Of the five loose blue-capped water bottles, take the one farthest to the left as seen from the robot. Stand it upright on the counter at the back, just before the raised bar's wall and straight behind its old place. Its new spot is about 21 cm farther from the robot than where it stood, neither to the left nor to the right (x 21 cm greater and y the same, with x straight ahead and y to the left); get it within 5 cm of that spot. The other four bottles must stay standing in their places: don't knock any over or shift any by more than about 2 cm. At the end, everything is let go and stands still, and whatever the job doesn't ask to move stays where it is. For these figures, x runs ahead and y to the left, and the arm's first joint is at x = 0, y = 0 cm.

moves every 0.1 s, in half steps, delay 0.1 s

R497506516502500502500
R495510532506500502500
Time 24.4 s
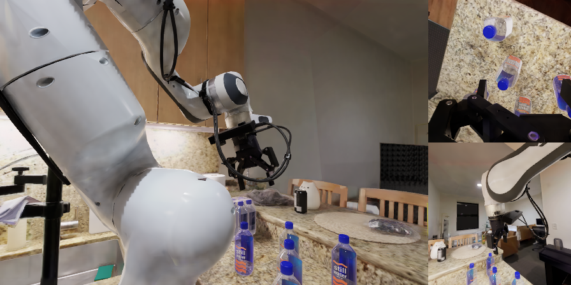C498 R536532402525596488422527557088e458446309

R487526577514498503500
R480538617520498507500
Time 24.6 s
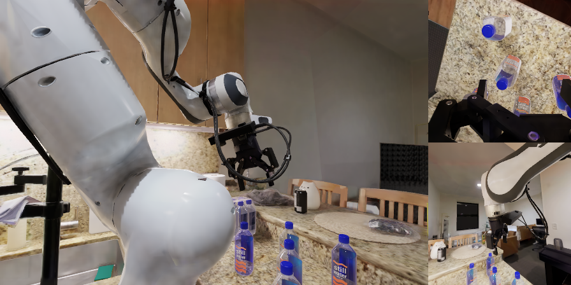C498 R536533405525596490422526557088e459445310

R475556649524498509500
R476568667528500513500
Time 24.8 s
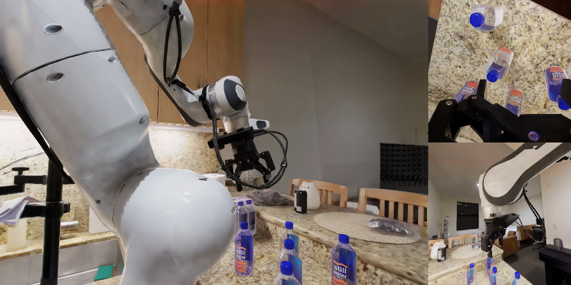C498 R535535411524597495421523557088e461444312

R480584671529500515500
R484596669529500515500
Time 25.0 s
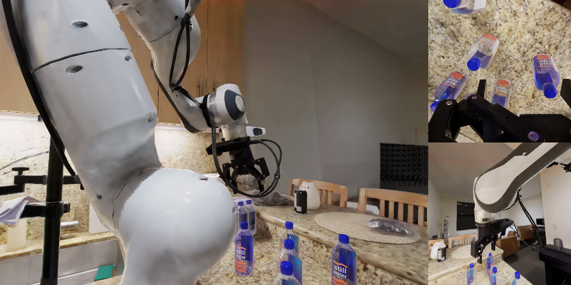C498 R533540422522597502420517557088e466442318

R489600646527500515500
R493600624524500513500
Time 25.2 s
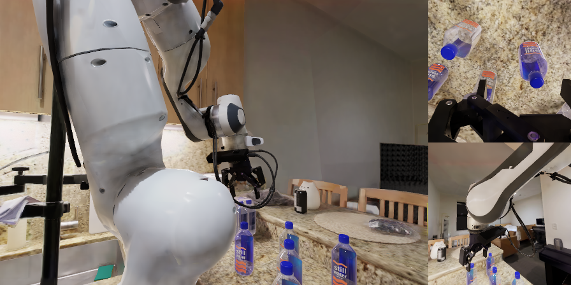C498 R532549436519598511419509558088e474441327

R497578590518502511500
R500556564514502509500
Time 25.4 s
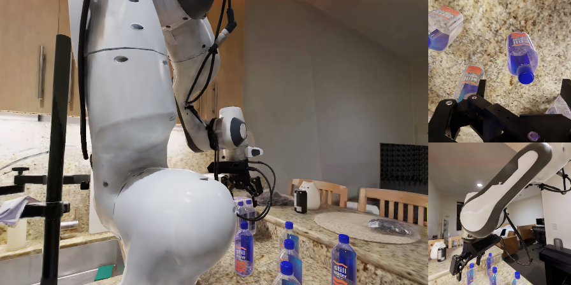C498 R531555441517597515418505558088e479441332

R502528542508502506500
R501506528506502502500
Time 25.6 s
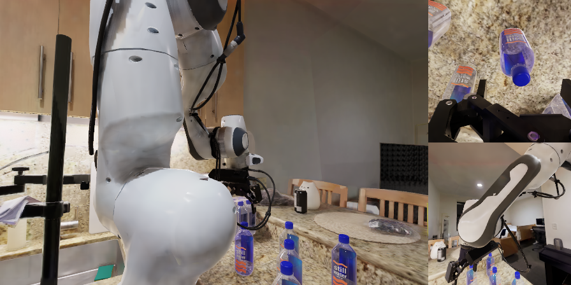C498 R531560445515597517418502557088e483441337

R503494520
R503490516
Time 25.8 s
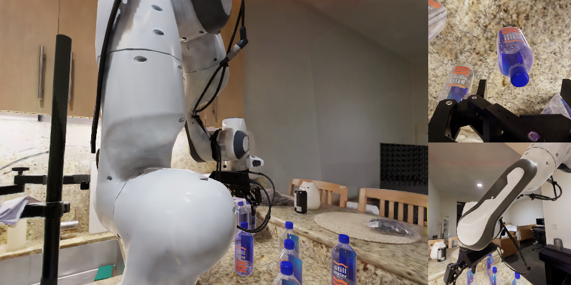C498 R531562446514597518418501557088e485441338

R501492514
R500492512
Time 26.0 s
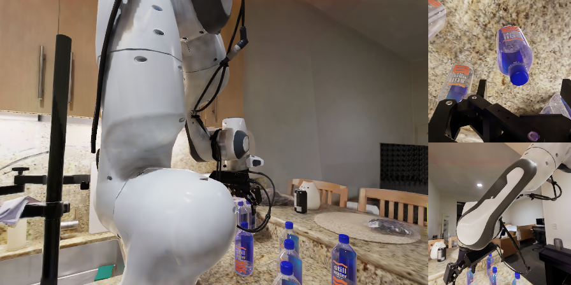C498 R531561446514597519418501557088e485441338

R500494510
R502498506
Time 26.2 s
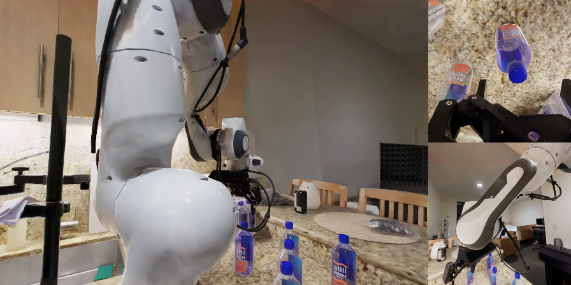C498 R531561447514597519418501558088e484441338

R502500504
hold
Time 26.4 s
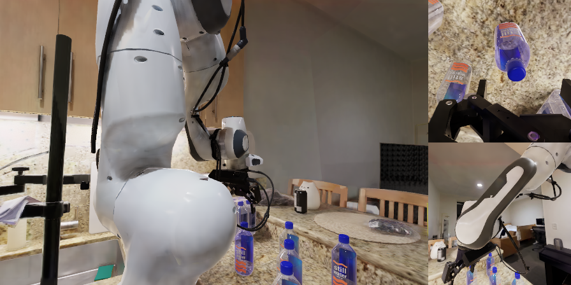C498 R531560448514597520419500558088e484441338

hold
hold
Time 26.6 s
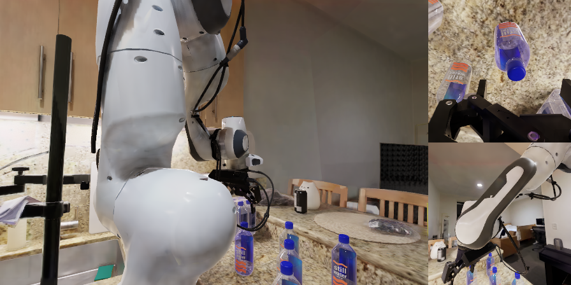C498 R531560448514597520419500558088e485441338

hold
hold
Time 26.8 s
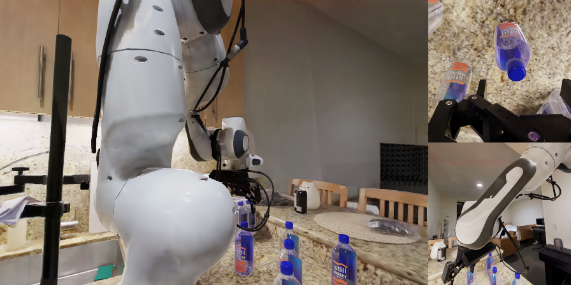C498 R531560448514597520419500558088e485441339

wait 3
R502514504500500500494
R506528508500500500494
R508550512500500500487
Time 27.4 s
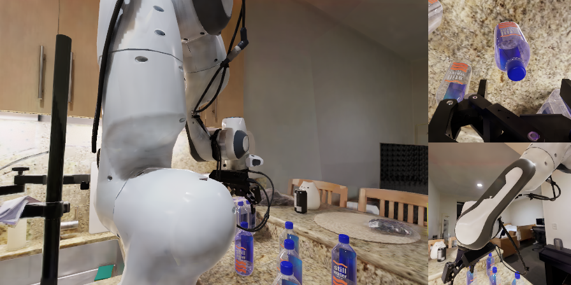C498 R531561448514597520419500558084e485441339

R511566514500500500492
R511568514498500502488
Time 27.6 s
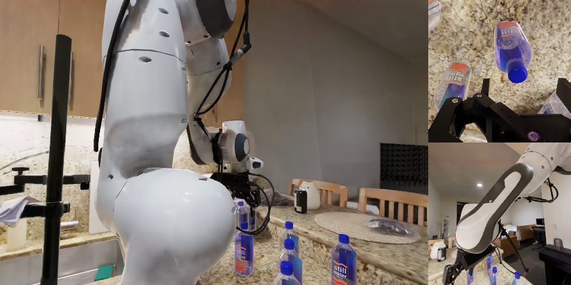C498 R532565449515597520419500558074e488442342

R511566514498500502494
R509548514500500500493
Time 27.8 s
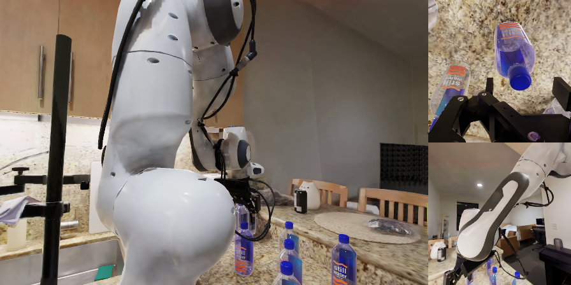C498 R533571450514597520419500558068e492443345

R506534512
R504518508
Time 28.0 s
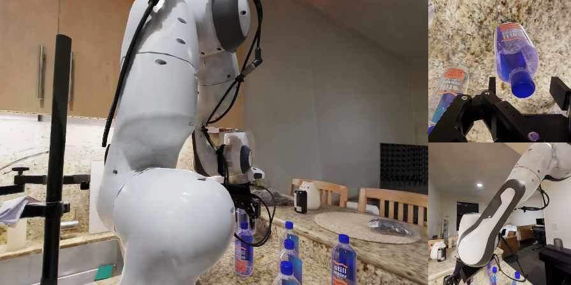C498 R533573450514597520419500558067e494444347

R504508504
R504500500
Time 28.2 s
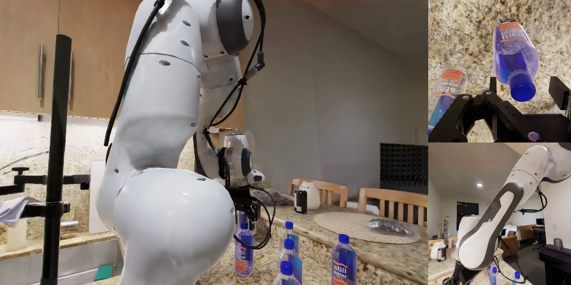C498 R533575451514597520419500558066e495445349

R504498498
R504500498
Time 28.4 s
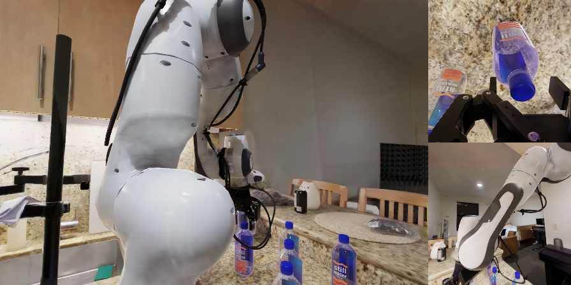C498 R533575452514597520419500558066e495445349

R504500496
R504500496
R504500496
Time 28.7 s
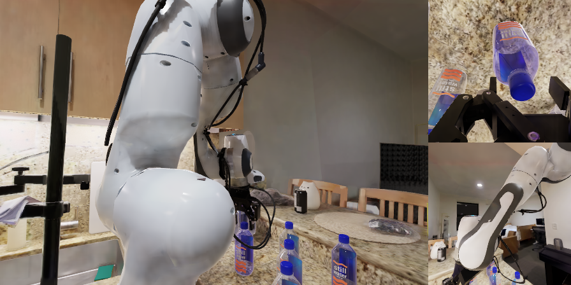C498 R533575451514597520419500558066e495445349

hold
hold
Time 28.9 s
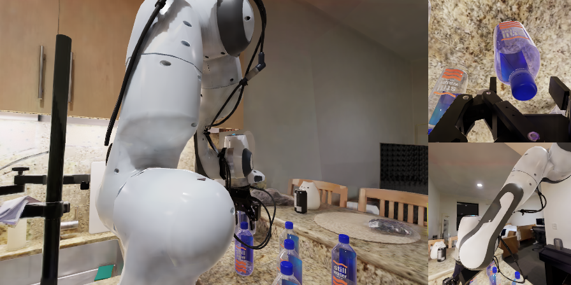C498 R534575451514597520419500558066e495445349

hold
hold
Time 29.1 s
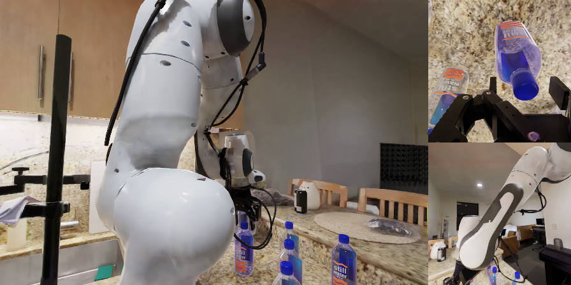C498 R534575451514597520419500558066e495445349

hold
R496500500500500500460
R498502498500500500460
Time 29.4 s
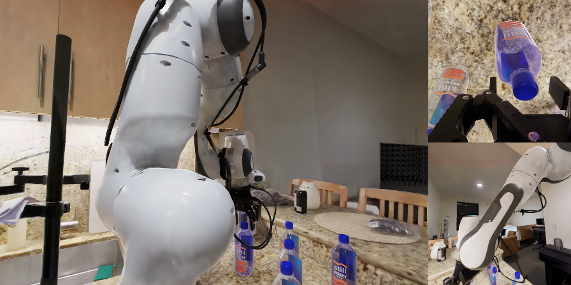C498 R534575451514597520419500558063e495445349

R498502498500500500460
R500500498500500500460
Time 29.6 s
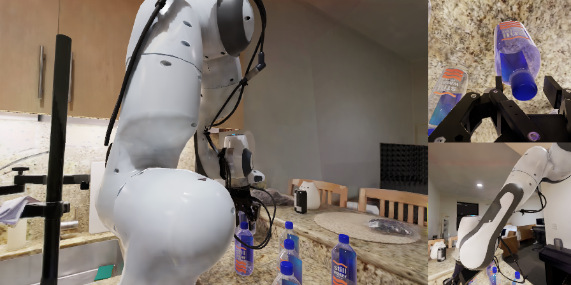C498 R534575451514597520419500558045e495445349

R500500498500500500460
R500500498500500500464
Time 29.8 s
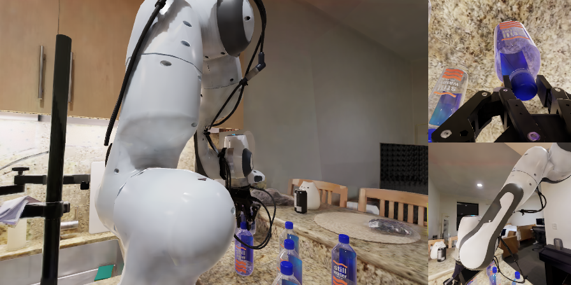C498 R534575451514597520419500558030e495445349

R500490498500500500471
R500478498500500500471
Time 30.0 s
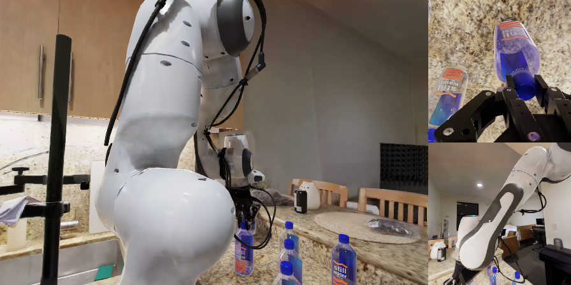C498 R534575451514597520419500558029e495445349

R508464506500500500471
R516450513
R541442533
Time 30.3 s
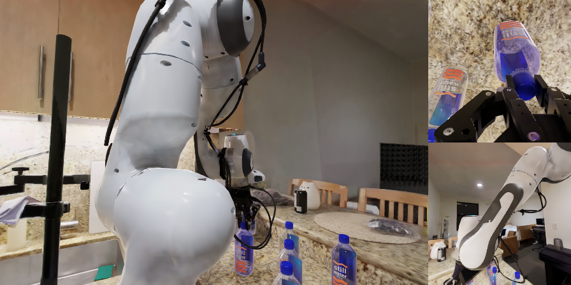C498 R534575451514597520419500559029e495445349

R562436550
R587442571
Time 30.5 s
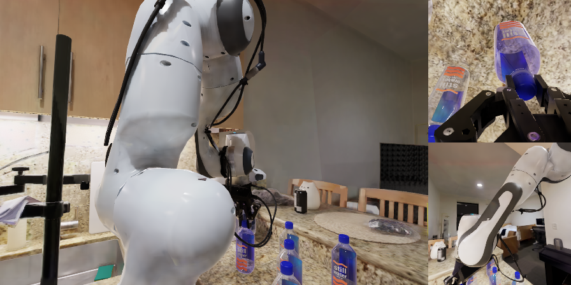C498 R537572453515597520420500560029e496445349

R601456588
R614476602
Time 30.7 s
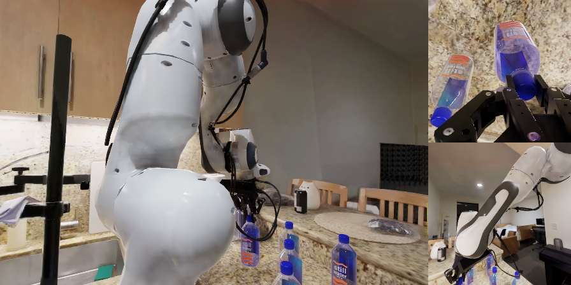C498 R543568457516597520420500560029e498446350

R624490612498496504490
R626498613498494504490
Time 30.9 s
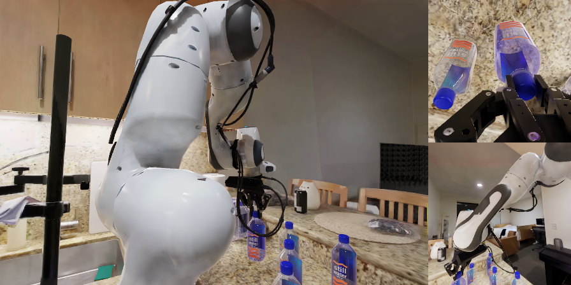C498 R549567462516597520420500560029e501447353

R624502614498494502490
R614502608498494502490
